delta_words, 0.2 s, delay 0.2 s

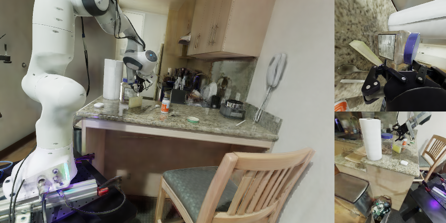R -182 196 1216, -28 61 74, -25 -79 56, 87. Camera 336, 4 28 96, 99 -15 0

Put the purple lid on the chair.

R left 15 up 36 near 26 tipaway 14 ccw 1 tipleft 7 close 33
